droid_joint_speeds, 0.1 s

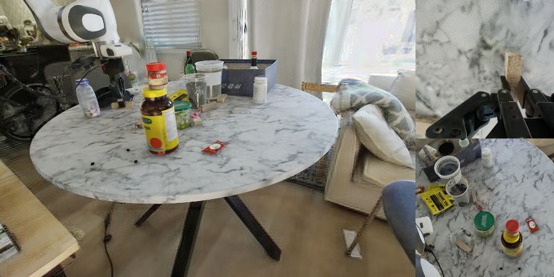R joints 13 21 -1 -131 -1 154 56, 522 107 41, 1 -1 -100, 69 72 0, 15. Camera 92 -649 280, 69 57 -45, 61 -79 -6

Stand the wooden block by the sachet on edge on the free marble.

[-0.13, -0.26, -0.08, 0.00, 0.06, -0.23, -0.30, 1.00]
